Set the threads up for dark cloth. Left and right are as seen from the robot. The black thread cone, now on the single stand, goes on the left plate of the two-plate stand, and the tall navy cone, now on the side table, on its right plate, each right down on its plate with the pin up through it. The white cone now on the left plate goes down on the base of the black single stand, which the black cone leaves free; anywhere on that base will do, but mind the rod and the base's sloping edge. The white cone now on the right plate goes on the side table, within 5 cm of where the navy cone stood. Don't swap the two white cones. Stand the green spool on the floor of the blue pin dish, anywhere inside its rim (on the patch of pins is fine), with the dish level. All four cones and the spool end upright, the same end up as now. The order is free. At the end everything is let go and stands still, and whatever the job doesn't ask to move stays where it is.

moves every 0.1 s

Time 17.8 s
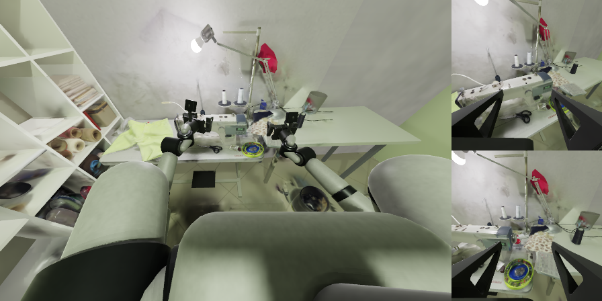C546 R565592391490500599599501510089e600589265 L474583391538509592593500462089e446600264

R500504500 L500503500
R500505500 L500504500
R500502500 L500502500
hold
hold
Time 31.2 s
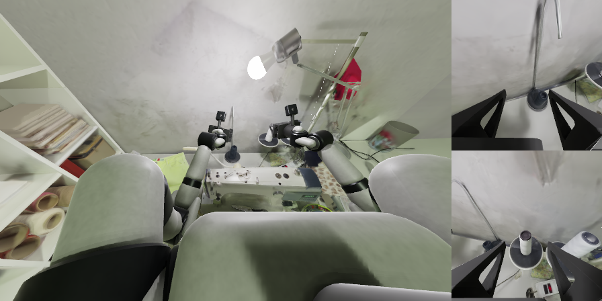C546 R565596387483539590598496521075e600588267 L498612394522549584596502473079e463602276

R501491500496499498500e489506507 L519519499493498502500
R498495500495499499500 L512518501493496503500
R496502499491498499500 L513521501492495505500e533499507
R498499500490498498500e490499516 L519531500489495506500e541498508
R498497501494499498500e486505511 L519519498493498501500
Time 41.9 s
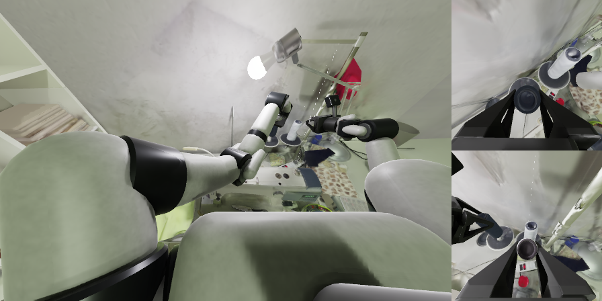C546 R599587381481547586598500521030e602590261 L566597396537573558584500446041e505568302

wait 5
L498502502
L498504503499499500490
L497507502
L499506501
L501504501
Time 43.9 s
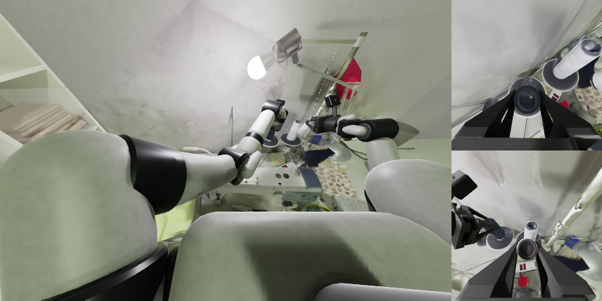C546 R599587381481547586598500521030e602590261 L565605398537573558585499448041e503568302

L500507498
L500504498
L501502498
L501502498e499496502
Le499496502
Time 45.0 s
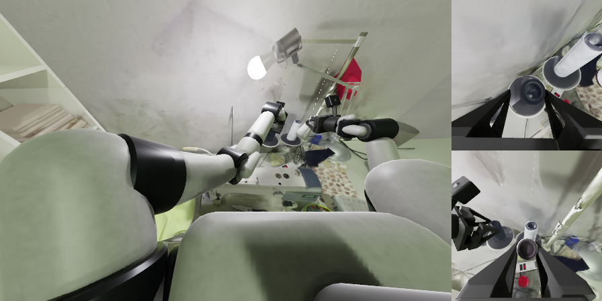C546 R599587381481547586598500521030e602590261 L565607398536573558585500447066e502568303

L501500499499500500510
L500500500
hold
L500498500
R493501499 L495488492
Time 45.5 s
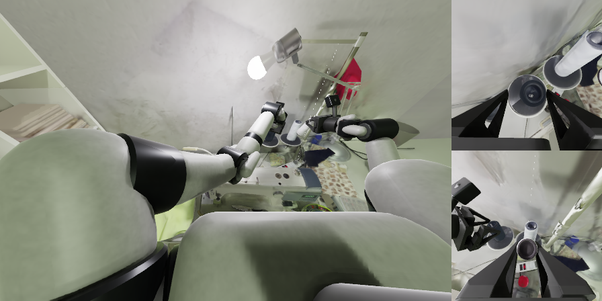C546 R599587381481547586598500521030e602590261 L564607397536574557585500447070e502569302

R485502499499498500490 L490479484
R476505498498497500490 L479478484501500500486
R471505498497496500490 L469490484500500500486
R477502498498497500490 L470499488500500501491
R478501499498497500490 L470505492
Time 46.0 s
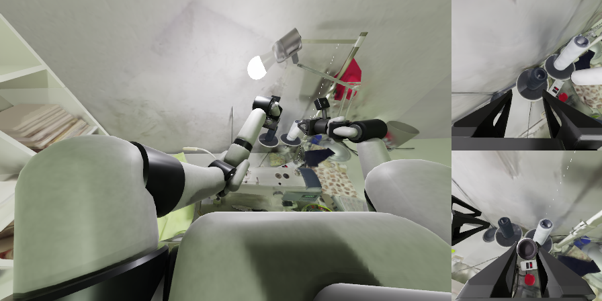C546 R589590380477550583597500526030e601590262 L554598391537572559585500447055e494579299

R475501499499497500490 L468508495500501500500
R470502499498496500490 L462509497
R473502499498497499490e499497505 L461513497500501501500
R474501500499497499490e500496506 L460512498501501500500
R474500500499497499490 L460512499
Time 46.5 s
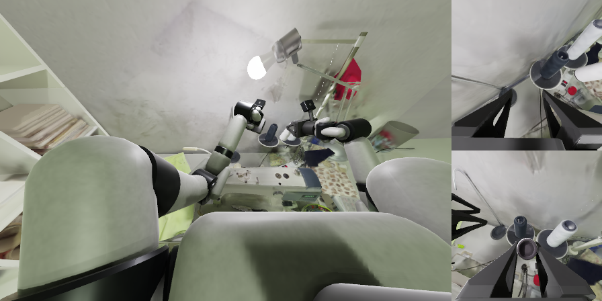C546 R576593379473553580595501532030e599591264 L537601390538571560584500446055e480586296

R483500500 L471509499
R482499500500498499490 L473508499500502500500
R479501500499497499490 L471507499501504499500
R474503500499496500490 L460509502502503500500
R484499502 L470507501
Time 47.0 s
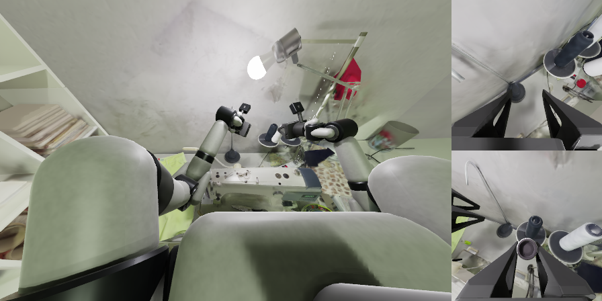C546 R566595378468556577593502537030e598591266 L521606390540570559583501444055e466588293

R483500502500498499490e500496506 L473505500501503500500
R480502502e500495508 L472505499501505499500
R475503502499497499490 L460509501501505500500
R485503502 L470508501500503501500
R485502503500498499490 L473506500500504500500
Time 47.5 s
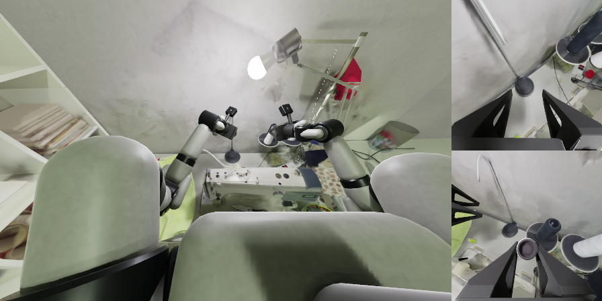C546 R556598378466557575591501541030e597590269 L507610390544569557579500438055e452587290

R481504504500498499490 L472505500501507499500
R476507504500497500490 L460508501501507500500
R485502504 L470507500500505501500
R486503505501499499490 L473506500500506501500
R483507506500499499490 L470507500500509500500
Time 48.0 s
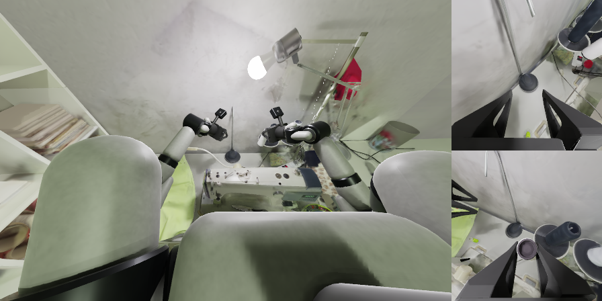C546 R547602379463558572590501545030e595591271 L495612391553568552570500429055e441583286

R478509506500498500490 L459510502500509501500
R486503506 L468509501500505501500
R486504507501499499490 L473509498500506501500
R484508508501498499490 L471509497500509500500
R480512508e486505506 L460514496500508500500
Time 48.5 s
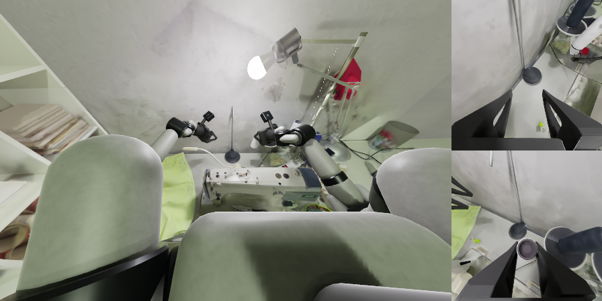C546 R539608381462559571588501547030e592591274 L480616391560567545560500420055e432578283

R487506506501499500490e487505504 L468511498500505501500
R484507506501498501490 L473512494500506500500
R484513507501497500490 L472515491500508499500
R482518507 L463519489500508500500
R487508507 L471516491500505501500
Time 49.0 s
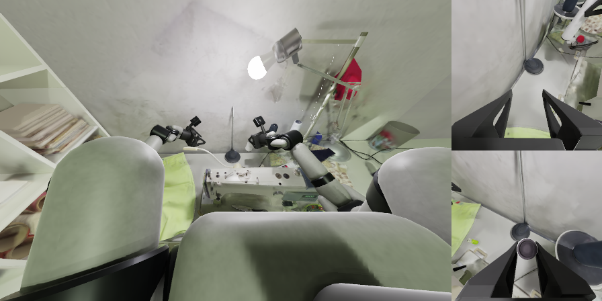C546 R533616384460559570587501550030e587593276 L465622388566565539551500414055e427576280

R487506508501498500490 L477516489500505500500
R487511510502498500490 L476517486501507499500
R485516510501498500490 L468522483500507499500
R488510506 L475520485499504500500
R489505507501498501490 L481518485500504499500
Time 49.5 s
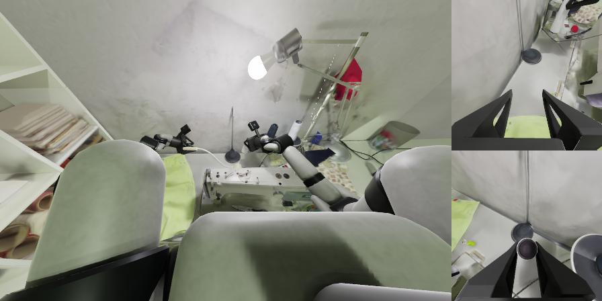C546 R528624387458559569586501551030e584593278 L454630383571562533543500410055e426577277

R490505508 L483516484501506498500
R489507507501498500490 L479517484500504498500
R489507504 L485517485500504499500
R491502505 L492512489500504499500
R492499505 L493509492
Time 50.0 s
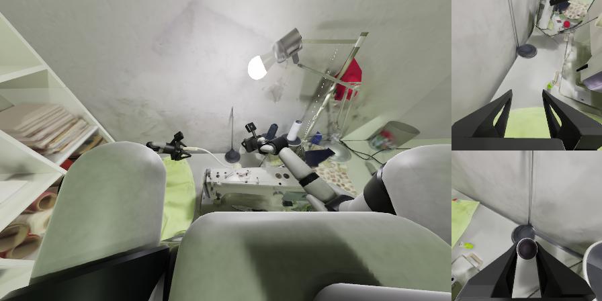C546 R525628389457558569585501553030e582593279 L447636377575559530537500407055e426579276

R493499504 L494507493500502500500
R494499503501498500490 L495506493
R494499503 L495508492499502499500
R494499503 L495508492
R494499503 L495507494500502500500
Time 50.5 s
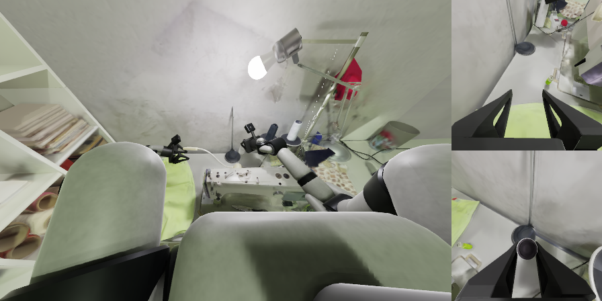C546 R524630390456558568585501553030e581593280 L444639374576558529536500407055e427579276

R493499503 L497504495
R495498503 L498504496
R495496502 L499502497
R495496502 L500501497
R496495502 L500501498
R496495501 L499502498
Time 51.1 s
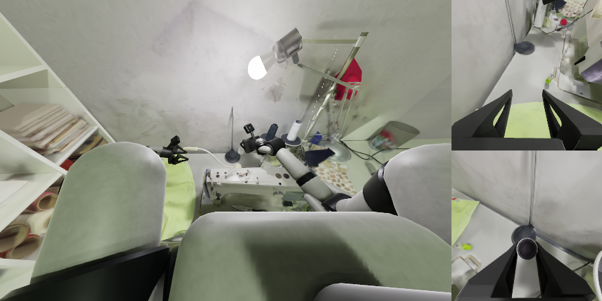C546 R524630390456558568584501553030e580593281 L443639374577558529535500406056e427580277

R496496501 L500501498
R497497501
R498497501
R499498501
hold
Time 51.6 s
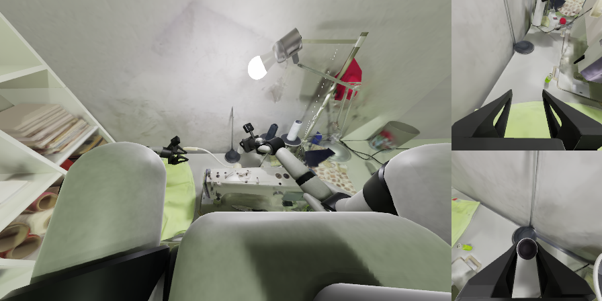C546 R523629391455558569584501554030e579593282 L443640373577558528534500406056e427580276

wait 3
R494506506500496498490 L504503497
R488512513499493497490 L508507494
R484516520498491496490 L511512489
R481514524499490495490 L511514488
R483509519500492496490 L509513489
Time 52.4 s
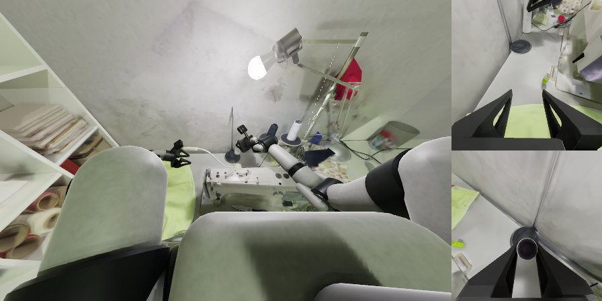C546 R517639398451563561576497565030e573587290 L447644370577558527533501406056e427583273

R485508515500493498490 L513516487498499499500
R488513513499494498490 L517519485
R492514510499496498490 L520522482499498498500
R494510506500498499490 L517522482
R498506505 L512516486
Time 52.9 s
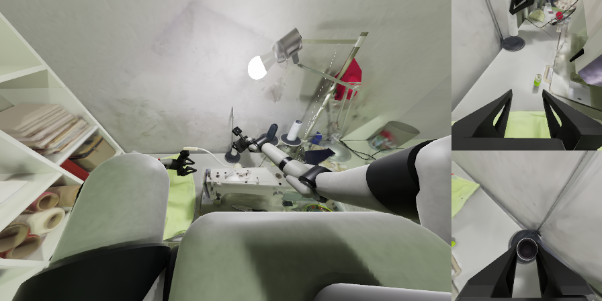C546 R512645402448565556570495571030e565583297 L455653363577557528534500406056e427587267

R498505504 L510511490
R500506503500500500490 L508508493
R500506502 L507507494
R501504503 L507508493
R501501503 L504506495
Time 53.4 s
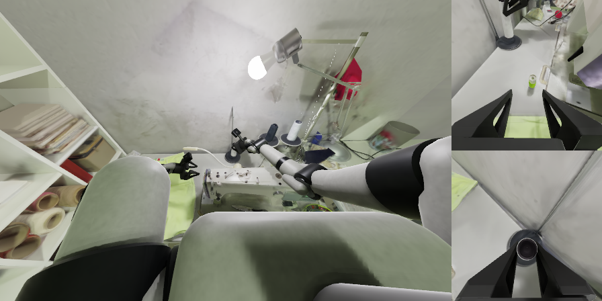C546 R511649402448565555570494572030e562582298 L458656360577556528535499406056e428588265

R501502502 L504504496
R501504502 L504503497
R501506501 L505505495
R501505501 L504506495
R501503501 L503505496
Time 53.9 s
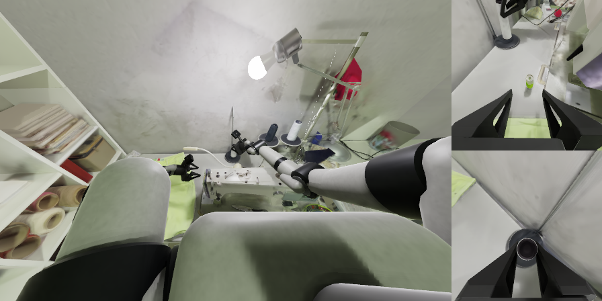C546 R511652403448565556570494572030e560582299 L460658359577557528535499406056e428589264

L502502498
R501498501 L502501499
R501498501 L502501499
R502499501
R502500501
hold
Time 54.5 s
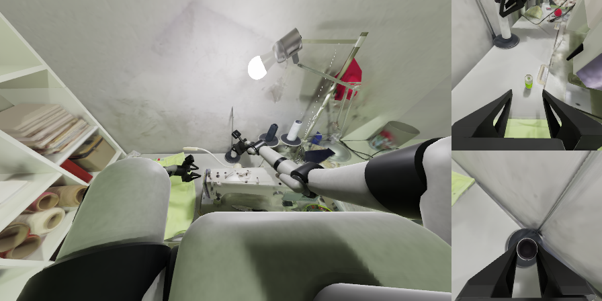C546 R512652403448565556570494571030e560581299 L460658358577557528535499406056e428589264

hold
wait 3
L506503502
L512508504499499500500
L519511506
L521513507
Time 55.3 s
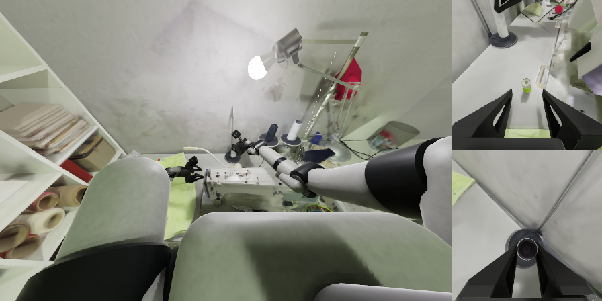C546 R512652403448565556570494571030e560581299 L465662359577558528535499406056e431591265

L518511507499499499500
L516508507
R500499500500499500532 L508502506500499499460
R500499500500499500532 L503499504500499499460
R501499500500500500528 L500498503500500499460
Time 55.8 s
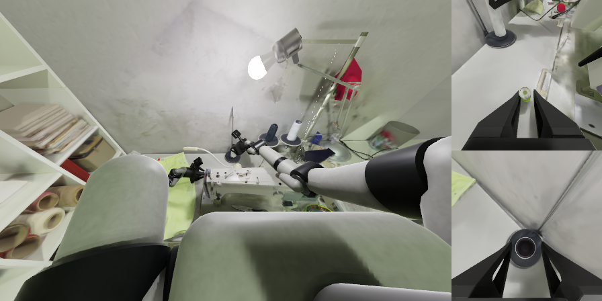C546 R512652403448565556569494572056e560581300 L470666360577557528536498407020e435593268

R500500499500500500508 L500498503500500499478
L500498502500500499484
R501502498 L501498501500500500484
L501498500500500500484
R506494494 L496488502
R510487489 L492477504
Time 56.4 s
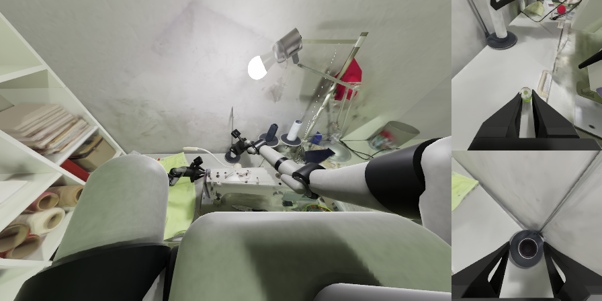C546 R511649402446564555569495573060e563582298 L470663361577557528536498407017e434592268

R520479483500502500500 L489467515501500499490
R528478477499504499500 L489463525
R524473475499507500500 L491460538502500499490
R520468477500510502500 L492460544502501498490
R512463480501512504500 L496459541502498498490
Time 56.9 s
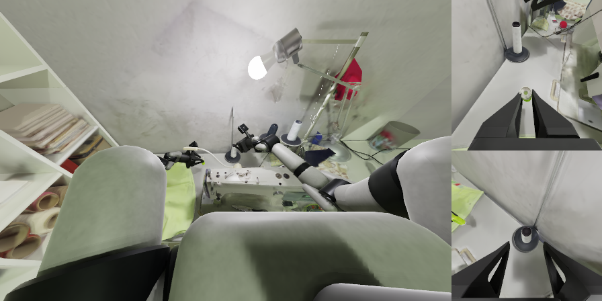C546 R519632393451562562577496564060e579587287 L465647375578555528535498406017e433586276

R511461483501514505500 L500456536502497498490
R514462486502515505526 L500450529502493499490
R516462488503515505526 L499446525501490499490
R522465491503515504516 L499443517502488501490
R525466493504514504500 L496446511500486501490
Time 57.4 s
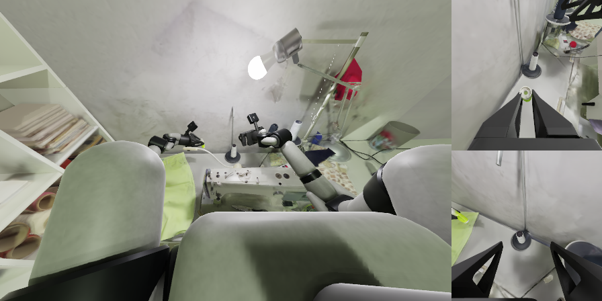C546 R528611388465554577591499542085e581594279 L466622388574553541549500413017e429581278

R529467497506513504500 L498445505500485501490
R530468499507513504500e483518485 L499448501499484501490
R531471500506512503500e478518487 L500450499499485501490
R526473500506511504500 L500451500499485501490
R519480500505508502500 L500462500499488501490
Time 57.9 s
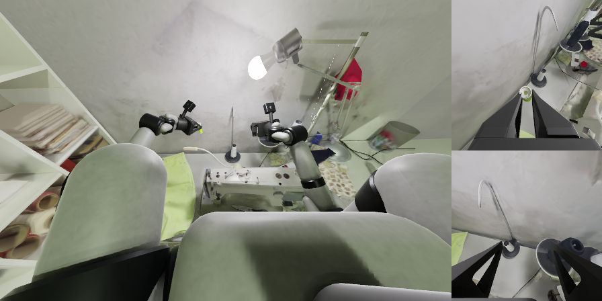C546 R543596389479543588597501523086e575601274 L466597389560555558570500428017e424578275

R518484500504507501500 L502470500500492500490
R509492499502504500500e487505497 L501483500500496500490
R504497499e488504498 L501493500
R497501499
hold
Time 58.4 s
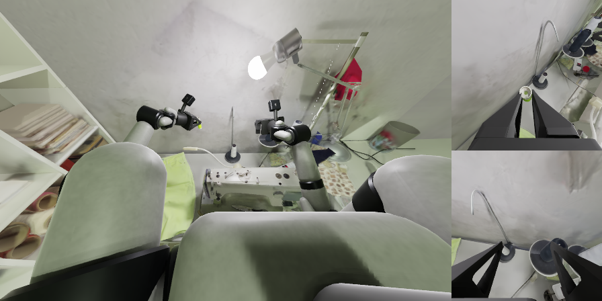C546 R547593389485540590599499517086e572602273 L466591389556555562573501432017e424577275

L501498499
hold
hold
L501498500
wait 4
B497498500
B493494500
B489491500
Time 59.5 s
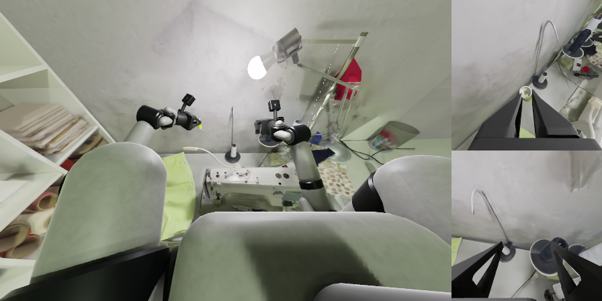C546 R547593389484540590599500517086e573602272 L466591389556555562574500432017e425577275

B486489500
B485488500
B485488500
B485488500
B485487500
